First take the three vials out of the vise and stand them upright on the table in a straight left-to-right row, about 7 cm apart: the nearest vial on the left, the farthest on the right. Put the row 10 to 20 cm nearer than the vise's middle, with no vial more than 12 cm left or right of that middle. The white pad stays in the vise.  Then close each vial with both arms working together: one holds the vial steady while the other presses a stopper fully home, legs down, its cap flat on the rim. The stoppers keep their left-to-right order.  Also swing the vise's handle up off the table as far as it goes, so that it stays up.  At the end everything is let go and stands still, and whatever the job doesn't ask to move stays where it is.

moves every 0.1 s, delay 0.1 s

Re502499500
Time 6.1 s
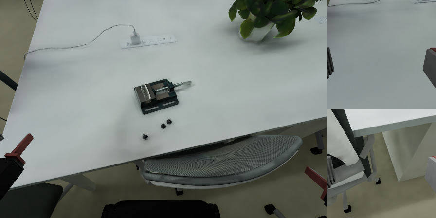C559 R606606269500564577600501499071e621582146 L403602289501537593600501499070e401589149

R499499501501498500500e506497499
R499499501501496500500e514493498
R499500500500494500500e521490499
R500500499500493500500e528486499
R500500498500492500500e533481499
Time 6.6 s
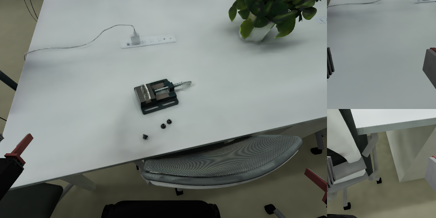C559 R606606269495564576600500507071e628578146 L403602289501537593600501499070e401589149

R500499498500490500500e538476501
R501498498499489500500e542471503
R502497497498489500500e545465507
R503495497498489501500e545459510
R503493499498489502500e543454513
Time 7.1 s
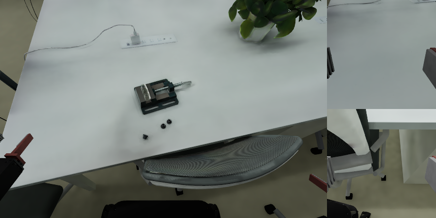C559 R607606267480566572597500526071e650562148 L403602289501537593600501499070e401589149

R504490501498490503500e542450519
R504487503497491503500e538447524
R503485506497492502500e535445531
R502483511497494502500e529443536
R501482515497495503500e524443541
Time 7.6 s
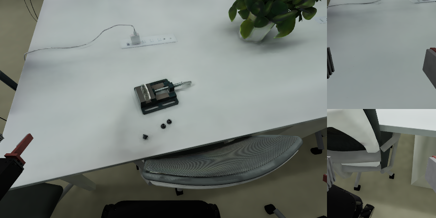C559 R609600269465569564590506542071e670534161 L403602289501537593600501499070e401589149

R499480519498495503500e516444544
R496481523498496503500e510447547
R493482526497498503500e504450550
R491485527497499502500e498453552
R490484529e492458548
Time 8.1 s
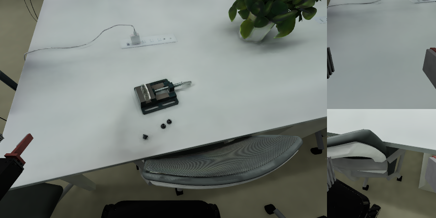C559 R607590280458570557587513548071e676506186 L403602289501537593600501499070e401589149

R485484532500500501500e487463549
R484488531e484468546
R482489529500500502500e482474542
R482491527e481478538
R484493524500502501500e481483533
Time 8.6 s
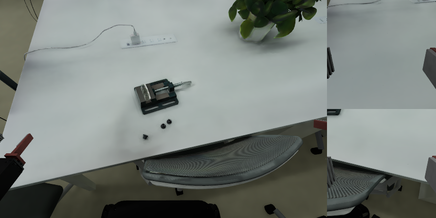C559 R599582297456569557586514549071e669488210 L403602289501537593600501499070e401589149

R484494520e483487528
R487496516e486491521
R490497512e490495515
R494499507501501501500e495497508
R498499502e499500502
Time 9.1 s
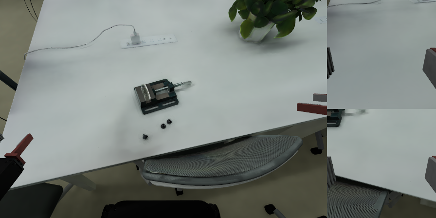C559 R592580306457569558587514548071e661482223 L403602289501537593600501499070e401589149

hold
hold
hold
hold
R500500503e500502501
R497503510500498497500e494500511
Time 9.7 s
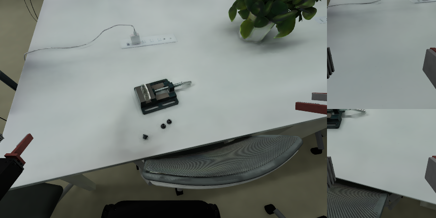C559 R592580306457569558587514548071e660482225 L403602289501537593600501499070e401589149

R492508520500496494500e484498525
R484511529501494491500e475500536
R474515536501493490500e466503544
R462517542503491489500e457509550
R448520544503492490500e448515552
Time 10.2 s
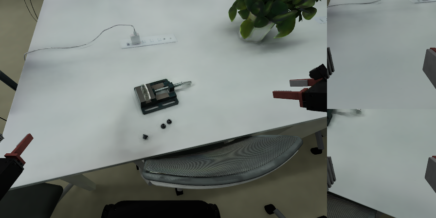C559 R583585321461573556583501556071e647483241 L403602289501537593600501499070e401589149

R432523543503491491500e440523552
R418524539504492494500e434531547
R408523532504495498500e431536539
R399524521504496501500e429541530
R397523510503498504500e429543520
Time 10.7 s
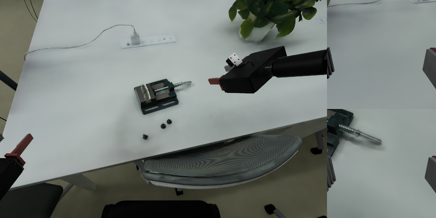C559 R542597342462573557576489564071e614498264 L403602289501537593600501499070e401589149

R401519500502500506500e434541510
R410516493501502507500e439538502
R424512489500503507500e448532496
R439510486499503506500e458526493
R455506487499503505500e469519493
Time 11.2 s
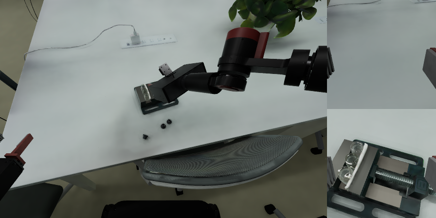C559 R495605341456567560579497561071e583517268 L403602289501537593600501499070e401589149

R476503492499502503500e482511495
R491501497e493504498
hold
hold
hold
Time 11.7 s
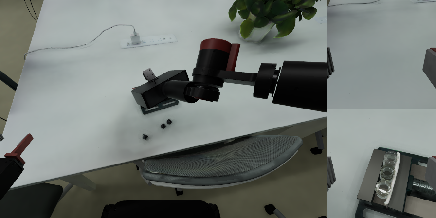C559 R485607338455566560580501560071e575522266 L403602289501537593600501499070e401589149

hold
R500509502e497508499
R501527505e494522496
R502531503e493524495
R501516500e497512497
R500503499
hold
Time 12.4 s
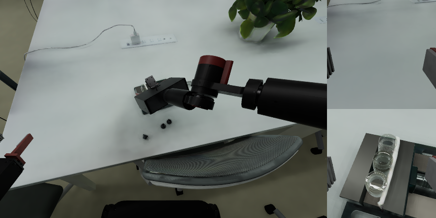C559 R486616339455566560580500559071e573529265 L403602289501537593600501499070e401589149

hold
hold
R500501500500500500464
R499503500500500500464
R499503499500500500474
R500503499500500500486
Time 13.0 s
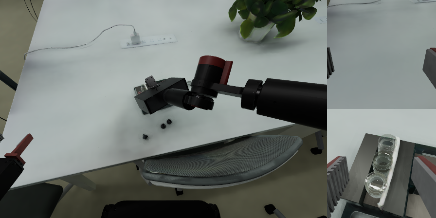C559 R486616340455566560581500559044e573529265 L403602289501537593600501499070e401589149

R500503500500500500495
R499502500
R499502499
R500502499
R500502500
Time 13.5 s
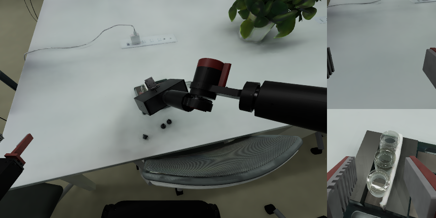C559 R486618339455566560580500559037e572530264 L403602289501537593600501499070e401589149

R500503500
R499503499
R499503499
R499502499
hold
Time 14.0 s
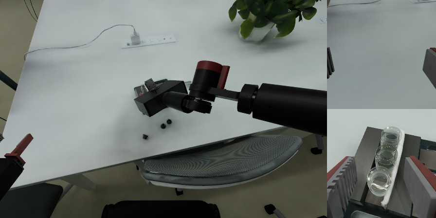C559 R486619339455566560580500559036e572531264 L403602289501537593600501499070e401589149

hold
hold
hold
R500500500501500500477
R500501500500500500477
R500500500500500500486
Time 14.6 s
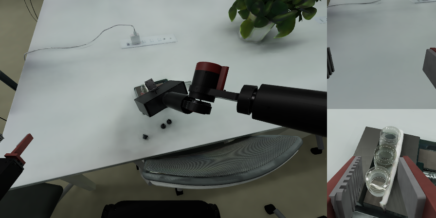C559 R486619339455566561581500559023e572531264 L403602289501537593600501499070e401589149

R500500500500500500495
R500500500500500499495
R500500500500500500495
R500500500500500500506
hold
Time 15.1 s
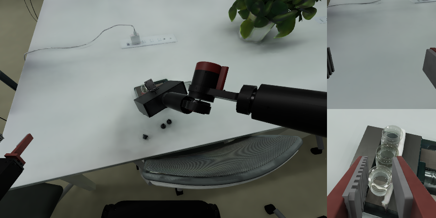C559 R486619339455566561580500559018e571531264 L403602289501537593600501499070e401589149

hold
hold
R500494501
R501488501
R501488501
R501488501
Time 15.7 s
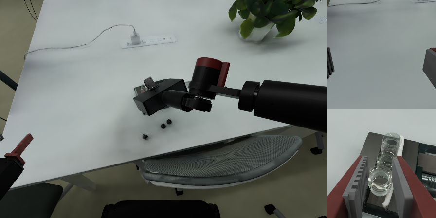C559 R485616339455566560580500560018e572529264 L403602289501537593600501499070e401589149

R500487500
R500489500
R500489501
R501487501
R501485501
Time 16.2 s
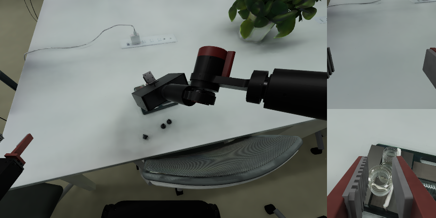C559 R485610339455566560580500560018e573524265 L403602289501537593600501499070e401589149

R500490501
R500490500
R501487500
R501486501
R500489501
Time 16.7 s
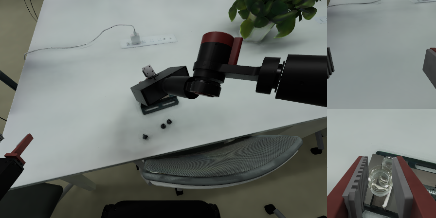C559 R485603339455566560580500560018e575520266 L403602289501537593600501499070e401589149

R500496501510486487500
R500499500519472475500
R500500500511484485500
R500500500502497497500
hold
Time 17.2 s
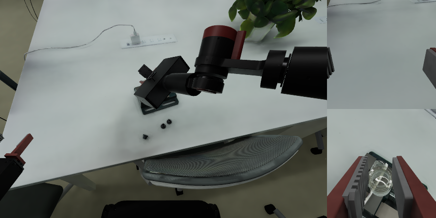C559 R486602339455566560561473575018e575517266 L403602289501537593600501499070e401589149

hold
hold
R500501498e501501500
R499507494498499500500e503505501
R496514487495497501500e505511501
R495520481494495501500e508516502
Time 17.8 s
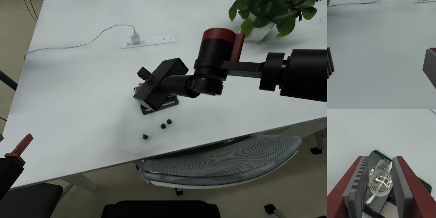C559 R485603337454567558559474576018e575518266 L403602289501537593600501499070e401589149

R494523477493494501500e510521502
R493524475492493502500e512524501
R493523474493493504500e513526500
R493521474493493505500e515527499
R493518476494493504500e514528497
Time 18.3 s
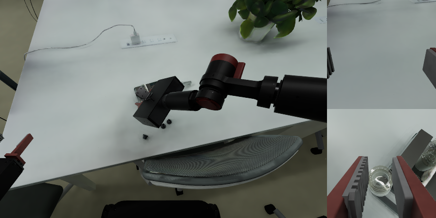C559 R481615324444571543549487586018e581530267 L403602289501537593600501499070e401589149

R494515478494494505500e514528496
R496511482496494506500e514526495
R498509487497496506500e513524495
R499507490497497505500e511521494
R499505492498497504500e509517495
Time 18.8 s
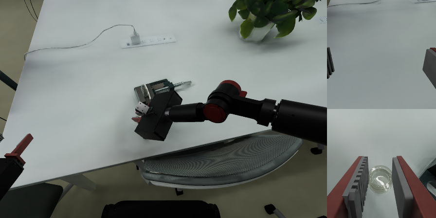C559 R478621314433568530539497592018e588543265 L403602289501537593600501499070e401589149

R500504495499498503500e507512496
R501502498e504507497
Re502503499
hold
hold
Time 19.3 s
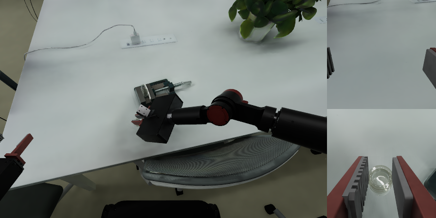C559 R478622312430566528537500593018e591548263 L403602289501537593600501499070e401589149

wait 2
R500501500
R499502500
R499503499
R500503499
R500503500
R499503500
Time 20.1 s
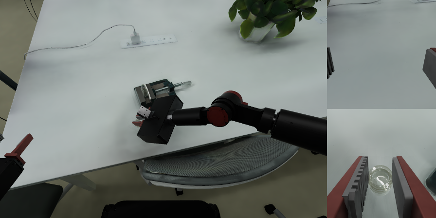C559 R478624312430566528537500593018e591549263 L403602289501537593600501499070e401589149

R499503500
R500502500
R500502500
R499502500
hold
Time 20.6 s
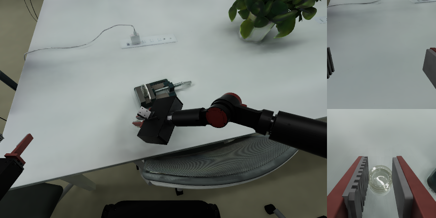C559 R478625312430566528537500593018e590550262 L403602289501537593600501499070e401589149

hold
hold
hold
R500501500500500501517
R500500500500500501517
R501500500500500500509
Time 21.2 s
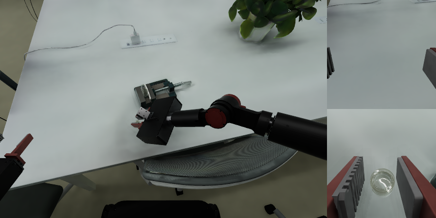C559 R478625312430566527537501593030e590551262 L403602289501537593600501499070e401589149

hold
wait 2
R501495500
R502489500
R502492501
hold
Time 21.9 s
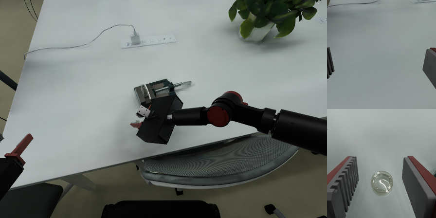C559 R478623312430565528537501593034e591549263 L403602289501537593600501499070e401589149

hold
hold
R500500501e498498501
R500499504499503499500e496495502
R500498509498506498500e492491503
R501496514498507497500e489486504
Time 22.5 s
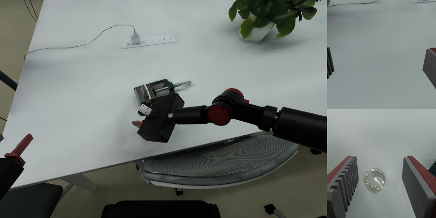C559 R479623314432567529541501591034e590547263 L403602289501537593600501499070e401589149

R502494517498508498500e488483505
R502492520499509498500e487481504
R504490522499511498500e486480504
R503486523500511498500e486480503
R503486523501510498500e487482502
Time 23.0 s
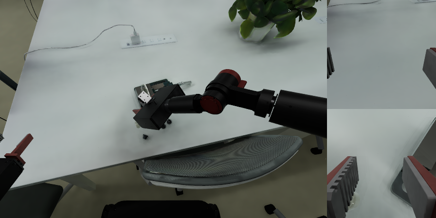C559 R480619324441571539557503582034e584538265 L403602289501537593600501499070e401589149

R503486520501508500500e489484501
R503488516502506500500e492487501
R501492510501504500500e495493500
R500497504e497497500
hold
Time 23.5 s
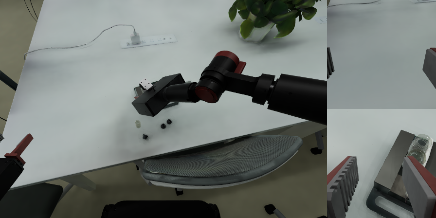C559 R482614332447570547567501574034e579532266 L403602289501537593600501499070e401589149

hold
hold
hold
R501503508501504500500e493500498
R504508525503511501500e480504494
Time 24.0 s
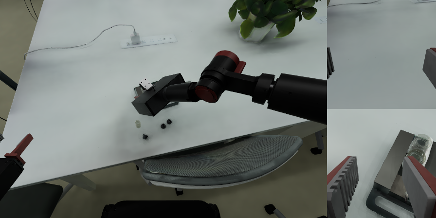C559 R482614333447570548568501573034e578532266 L403602289501537593600501499070e401589149

R504507535505515503500e472507490
R501503526504512503500e476506491
R500500511502505501500e489503496
hold
hold
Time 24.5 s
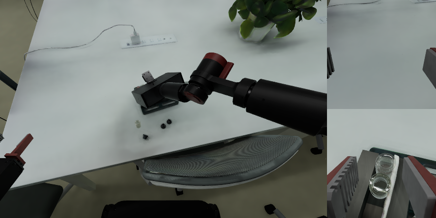C559 R483616344455566560580500560034e569534262 L403602289501537593600501499070e401589149

hold
hold
R501502499
R501503499
R501503499
R501503499
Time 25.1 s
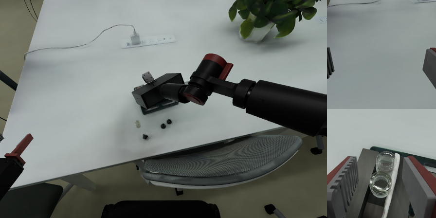C559 R484616344455566560580500560034e569534262 L403602289501537593600501499070e401589149

R501502499
R500502499
R501502499
R500502499
R499502500
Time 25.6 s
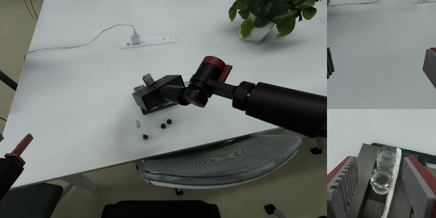C559 R484618343455566560580500560034e569535262 L403602289501537593600501499070e401589149

R499503499
R499502499
R499502499
R500503500
R499502500
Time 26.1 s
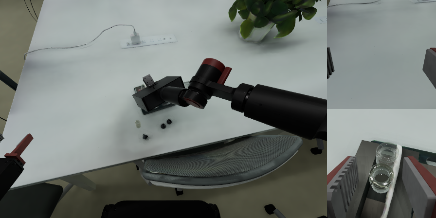C559 R484619343455566560580500560034e569536262 L403602289501537593600501499070e401589149

hold
hold
hold
hold
R500500500500500500479
R500500500500500500479
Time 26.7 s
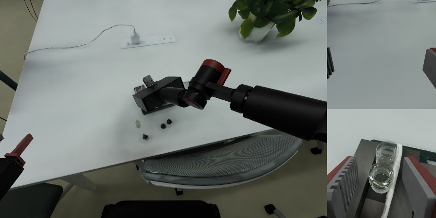C559 R484619343455566560580500560030e569536262 L403602289501537593600501499070e401589149

R500500500500500500487
R500500499500500500495
R500500500500500500495
R500500500500500500495
R500500500500500500505
